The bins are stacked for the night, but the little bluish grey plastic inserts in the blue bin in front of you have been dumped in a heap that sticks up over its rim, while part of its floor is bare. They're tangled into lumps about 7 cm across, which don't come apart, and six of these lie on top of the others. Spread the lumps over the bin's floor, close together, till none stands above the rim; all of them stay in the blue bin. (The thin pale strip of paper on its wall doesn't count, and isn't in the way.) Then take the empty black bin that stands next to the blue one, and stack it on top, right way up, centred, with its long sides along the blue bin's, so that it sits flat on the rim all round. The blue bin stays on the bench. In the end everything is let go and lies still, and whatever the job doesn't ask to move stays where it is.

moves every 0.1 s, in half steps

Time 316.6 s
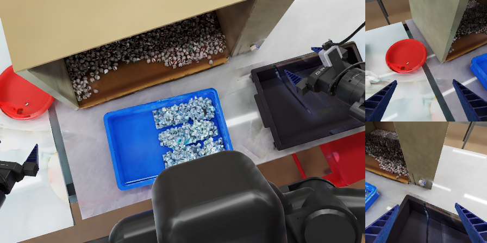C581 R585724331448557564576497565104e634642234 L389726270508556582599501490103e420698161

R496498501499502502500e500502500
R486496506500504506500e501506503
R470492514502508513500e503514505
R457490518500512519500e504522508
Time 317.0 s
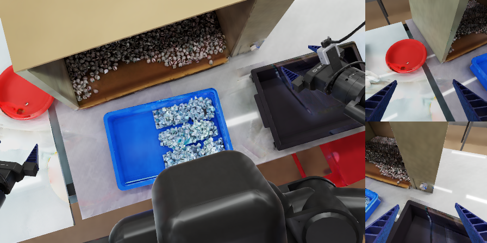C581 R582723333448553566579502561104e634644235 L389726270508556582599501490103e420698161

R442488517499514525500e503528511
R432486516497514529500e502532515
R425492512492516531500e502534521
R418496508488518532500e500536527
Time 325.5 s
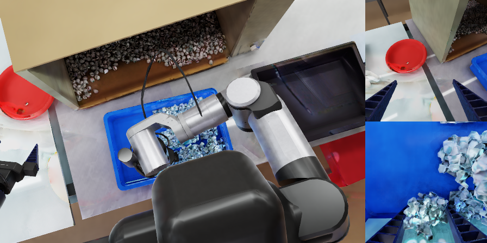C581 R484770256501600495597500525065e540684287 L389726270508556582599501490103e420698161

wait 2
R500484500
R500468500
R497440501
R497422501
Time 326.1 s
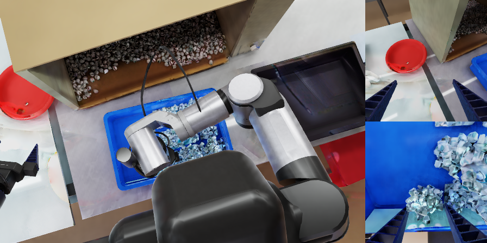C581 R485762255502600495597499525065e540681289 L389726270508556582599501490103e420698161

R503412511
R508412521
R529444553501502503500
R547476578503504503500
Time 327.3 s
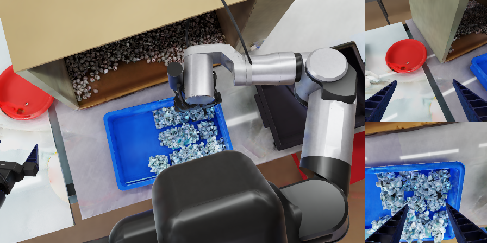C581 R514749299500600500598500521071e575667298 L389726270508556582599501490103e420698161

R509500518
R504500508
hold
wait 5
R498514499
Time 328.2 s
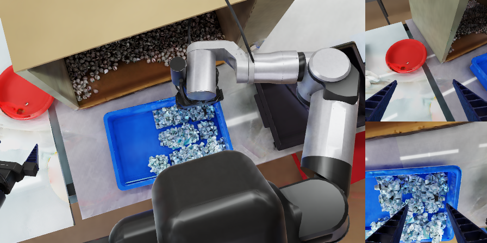C581 R514749301500600500598500520071e576668298 L389726270508556582599501490103e420698161

R498528499
R501548496
R503562499
R503554497
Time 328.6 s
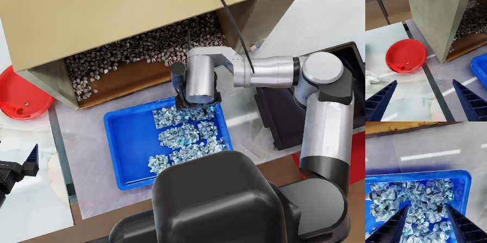C581 R514759301499600500598501520071e575672297 L389726270508556582599501490103e420698161

R503538497
R501528498
R501526498
R501514498500502500460
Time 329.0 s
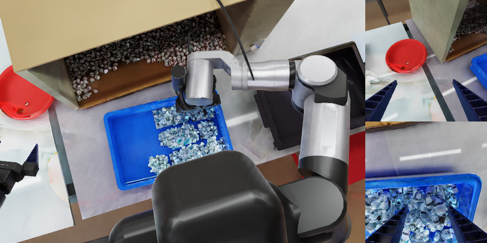C581 R514764301499600499598501520064e575675296 L389726270508556582599501490103e420698161

R501506498500502500460
R500502500503500499460
R502500501501500498460
R501500498500498500460
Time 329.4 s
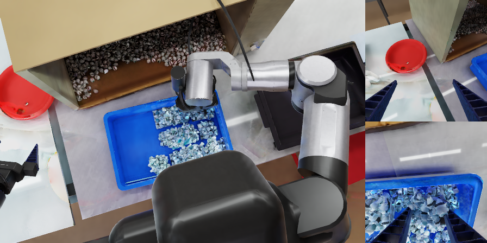C581 R514764301500600500598500519055e575675296 L389726270508556582599501490103e420698161

R501502498500498500460
R501502498
R503500499
hold
hold
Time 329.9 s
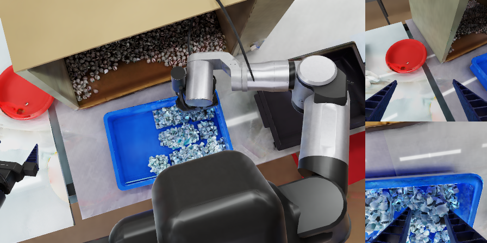C581 R514764300500600500598500520055e575674296 L389726270508556582599501490103e420698161

hold
R500484500
R500466500
R493432502
R491406503
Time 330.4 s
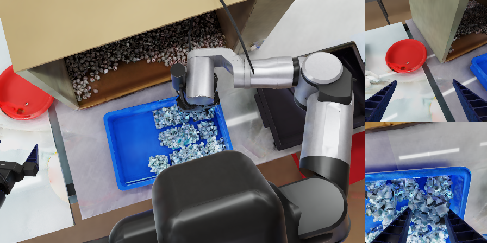C581 R515756300501600499598500519055e574671297 L389726270508556582599501490103e420698161

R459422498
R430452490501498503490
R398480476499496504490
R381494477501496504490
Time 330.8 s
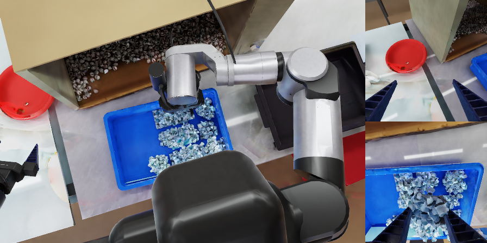C581 R499748296499600499598501521048e563668298 L389726270508556582599501490103e420698161

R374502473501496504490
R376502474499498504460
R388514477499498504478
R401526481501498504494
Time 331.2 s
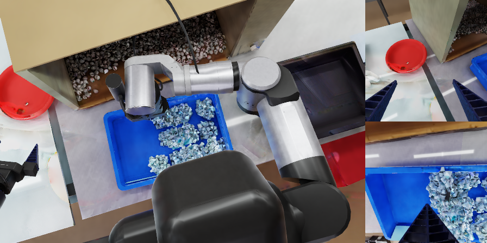C581 R475750290496600498597504524000e542670294 L389726270508556582599501490103e420698161

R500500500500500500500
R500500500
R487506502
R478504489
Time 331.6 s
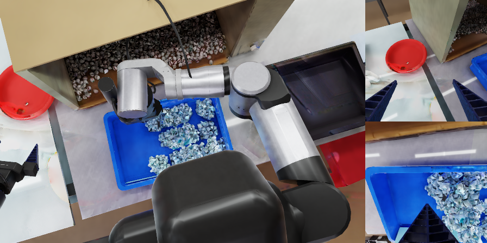C581 R473751289496600498597504524000e538671292 L389726270508556582599501490103e420698161

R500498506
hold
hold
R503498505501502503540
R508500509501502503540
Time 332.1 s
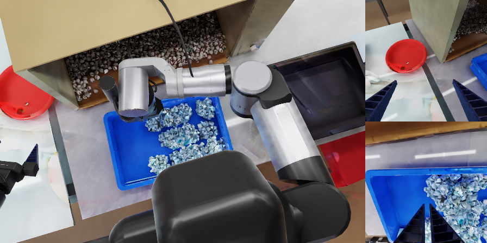C581 R474751291496600499597505523020e539671292 L389726270508556582599501490103e420698161

R510502509499504502540
R510502509499506502537
R510502509500506500524
R508500507500504500511
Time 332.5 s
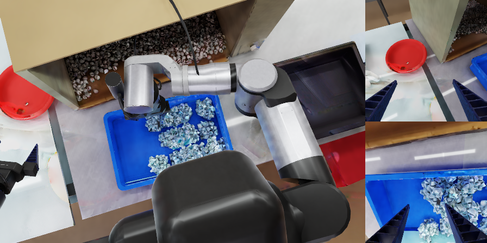C581 R476752293495600499598505520067e542672293 L389726270508556582599501490103e420698161

R505516504
R502532501
R499546497
R499552497
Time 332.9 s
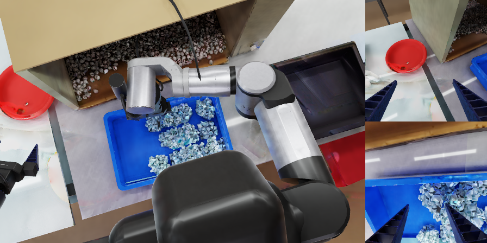C581 R476758294495600499598505520068e542674292 L389726270508556582599501490103e420698161

R501548498
R501540496
R487524496
R473514492
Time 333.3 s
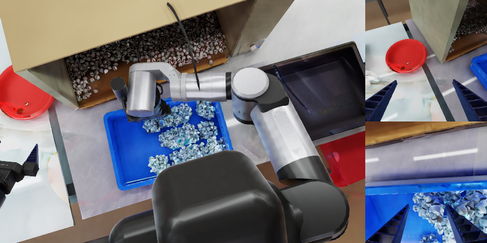C581 R475765293495600499598505519068e539678290 L389726270508556582599501490103e420698161

R465506491
R464504493
R470504495
R473504493
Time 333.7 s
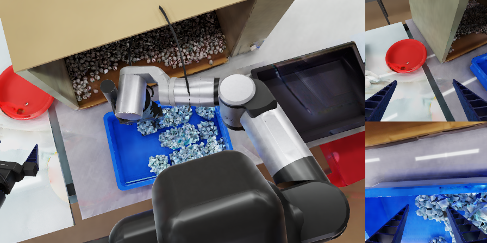C581 R469767292496600499598504520068e533678287 L389726270508556582599501490103e420698161

R483502495
R492500498
Re501490504
hold
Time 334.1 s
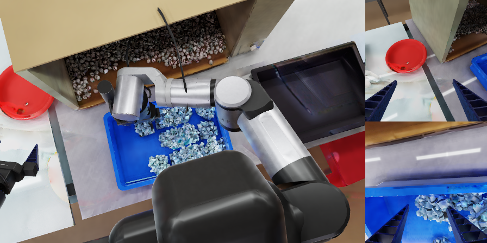C581 R468767291495600499598505520068e531678286 L389726270508556582599501490103e420698161

hold
hold
hold
hold
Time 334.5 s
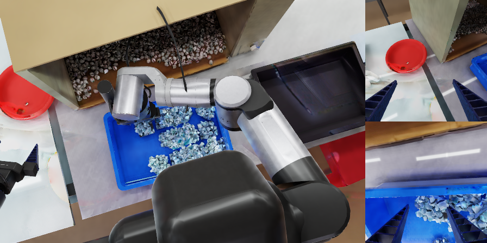C581 R468767291495600499598505520068e531678286 L389726270508556582599501490103e420698161

R501508496500496500500
R504516495502492501500
R507522492500490500500
R507524490501490498500
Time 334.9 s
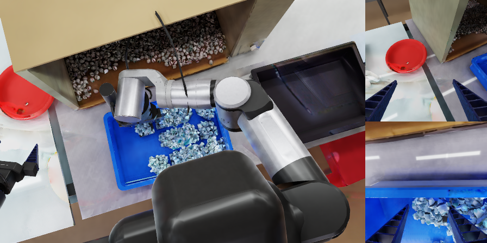C581 R469770290495600499597505524068e531679286 L389726270508556582599501490103e420698161

R506514495501494498460
R501506498500498500460
R500502500500500500460
R500502500500500500460
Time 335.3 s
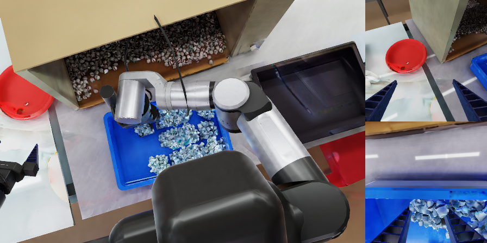C581 R469771290496600499596504526055e531679285 L389726270508556582599501490103e420698161

R500502500500500500460
R505498504
R512494508
R519494512
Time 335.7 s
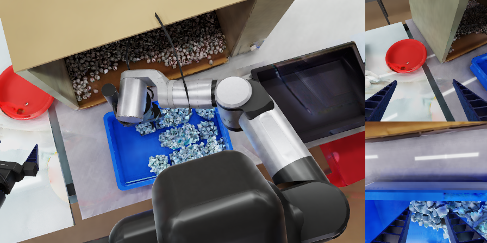C581 R471770292496600500597504526055e533679286 L389726270508556582599501490103e420698161

R522498511500502500490
R520500509
R518500508
R511500506
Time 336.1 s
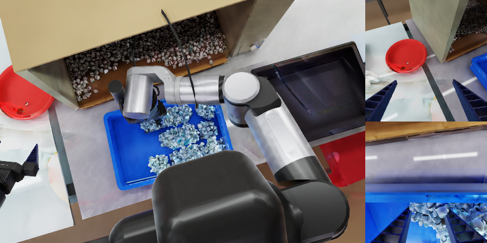C581 R474770293496600499597504525055e536679288 L389726270508556582599501490103e420698161

R503500503
hold
hold
R500500500500500500514
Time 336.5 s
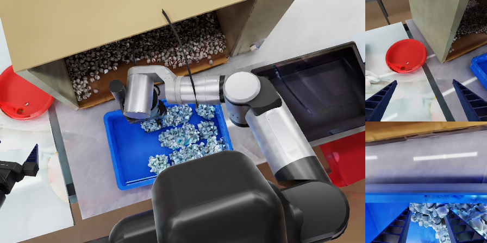C581 R474770293496600499597504525056e537679289 L389726270508556582599501490103e420698161

R500500500500500500506
hold
hold
hold
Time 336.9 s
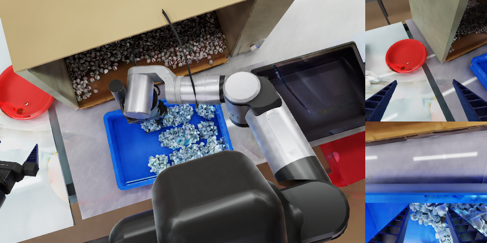C581 R474770293496600499597504525061e537678289 L389726270508556582599501490103e420698161

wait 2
R500484500
R500468500
R498438499
R499418497
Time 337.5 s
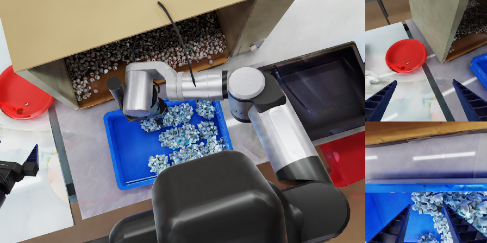C581 R475762294497600499597504524061e539674291 L389726270508556582599501490103e420698161

R508412494
R521416486499498502500
R556448467496490499500
R584478453494486498500
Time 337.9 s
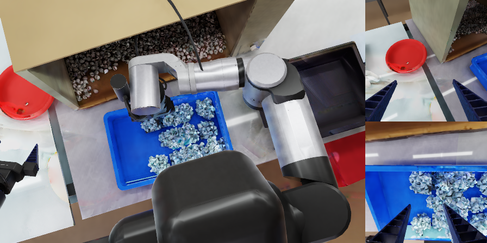C581 R483748290496600498596504527061e548668296 L389726270508556582599501490103e420698161

R607500441495486496500
R612504437495484496500
R615504436493482496500
R614504437493484496500
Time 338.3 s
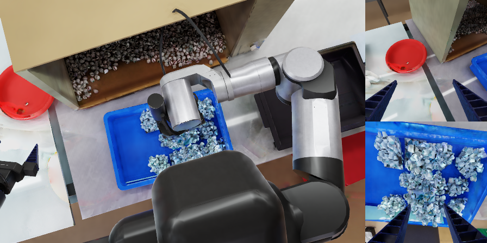C581 R506748279500600494593503537061e566667298 L389726270508556582599501490103e420698161

R609504440495486496500
R604504443495486496500
R575502456497488497500
R547502471497492497500
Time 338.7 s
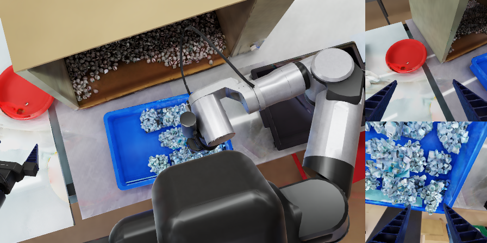C581 R523749269503600492589501545061e579667297 L389726270508556582599501490103e420698161

R521500486
R508500494
hold
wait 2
R503514499501502504500
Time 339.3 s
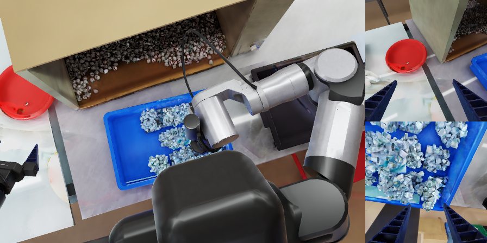C581 R525749268503600491589502545061e581667297 L389726270508556582599501490103e420698161

R504528499500502506500
R509542497498502506500
R509550499500504508500
R508542500498504506500
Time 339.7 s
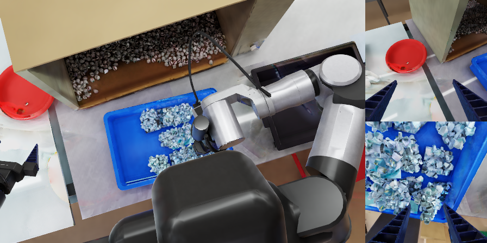C581 R526758268497600491590507544061e586670295 L389726270508556582599501490103e420698161

R505530497
R499524502
R498522499
R498520499
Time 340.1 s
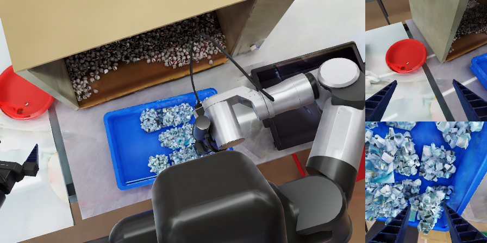C581 R527762268497600491590507543061e587673294 L389726270508556582599501490103e420698161

R498520499
R500512500500500500460
R500504500500500500460
R497502501502500501460
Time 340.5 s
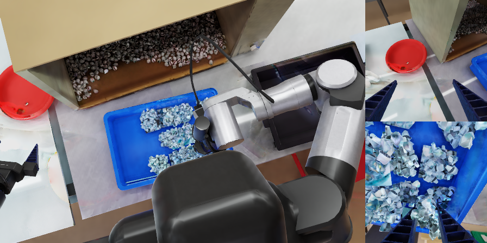C581 R526764268497600491590507543035e587674293 L389726270508556582599501490103e420698161

R497502501502500501465
R499500497500500500465
R501500498500500500465
hold
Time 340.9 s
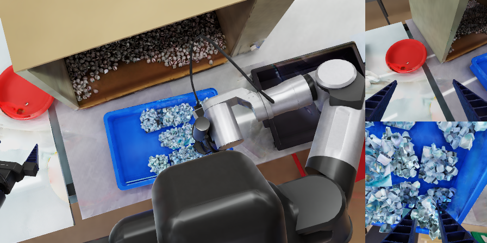C581 R526764268497600491590507543035e587674293 L389726270508556582599501490103e420698161

hold
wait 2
R499486504
R498472508
R494450513
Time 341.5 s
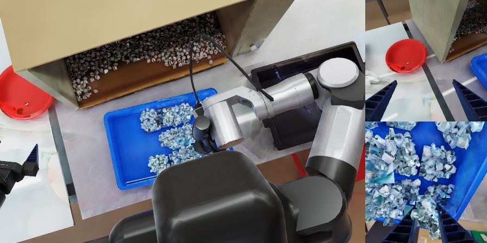C581 R526761269497600491590507543035e586672294 L389726270508556582599501490103e420698161

R493436517
R477432520502506501490
R464434522502510501490
R423462520501524503490
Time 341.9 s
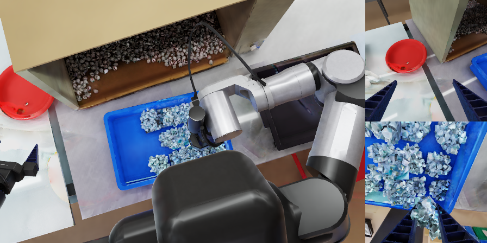C581 R521749271497600491593507537035e582666296 L389726270508556582599501490103e420698161

R391488518501538503490
R378500516499544502490
R377500518500546500490
R374502519502546501490
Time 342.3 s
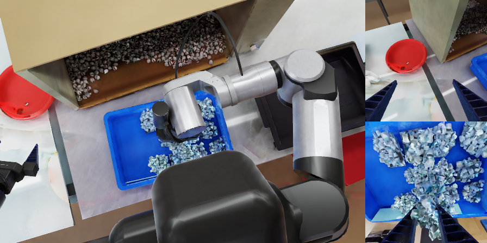C581 R496748274493599492600507506035e563670298 L389726270508556582599501490103e420698161

R373502519502546501490
R392516516500540500490
R412532514500534500490
R453556510500520500490
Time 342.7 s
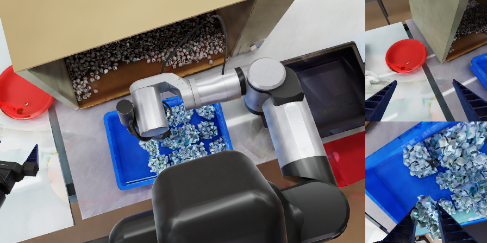C581 R476753276491599495598508480035e547674294 L389726270508556582599501490103e420698161

R481572507
R503574505
R504564501
R515544505
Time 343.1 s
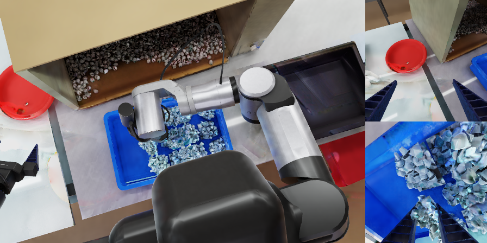C581 R476767277491599495597507479035e545680291 L389726270508556582599501490103e420698161

R523528505
R527514508
R525506506
R515502505
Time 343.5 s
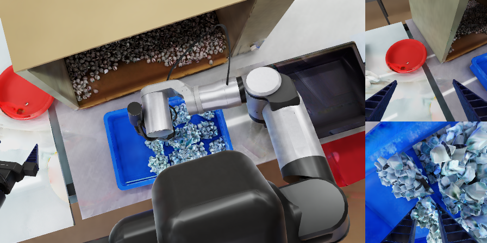C581 R480769278491599495597507478035e549682292 L389726270508556582599501490103e420698161

R506500502
hold
hold
hold
R501500503500500500514
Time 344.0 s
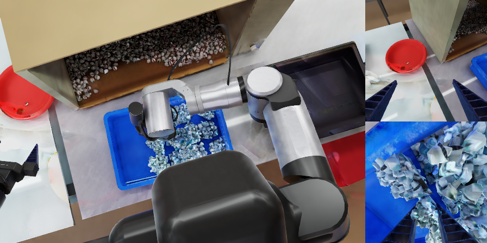C581 R481769278491599495597507478036e550682292 L389726270508556582599501490103e420698161

R499500502500500500508
R500500500500500500506
hold
hold
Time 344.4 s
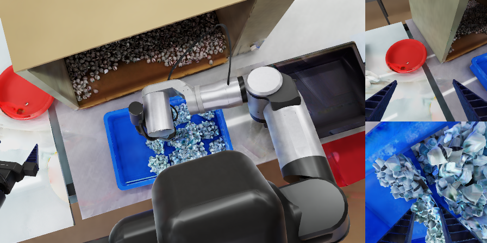C581 R481769278491599495597507479043e550681292 L389726270508556582599501490103e420697161

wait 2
R500482500
R500464500
R497434501 L516502501494498498500
R497416501 L533506502490498497500
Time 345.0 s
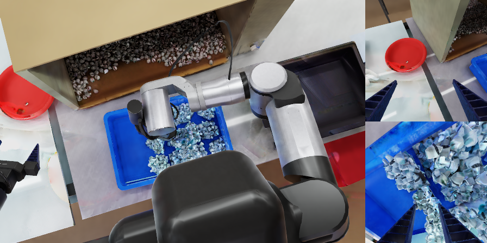C581 R481761278492600494597506478043e551677294 L390726270507558581600500491103e419697161

R505404506 L568512503480498496500
R516400509 L590518501473494493500
R554434528503512499500 L608514503470496495500
R587468542503522499500 L608516503470496495500
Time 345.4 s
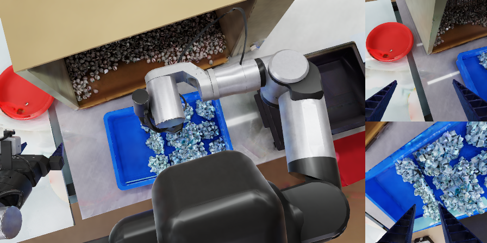C581 R489745282492600496596506473043e559669298 L407730270506573568600493498103e415695164

R615490547501524496500 L609512507471496493500
R617494547501524496500 L608514505471496493500
R619498548501524496500 L606514504471496493500
R619498548501526496500 L606516502471496493500
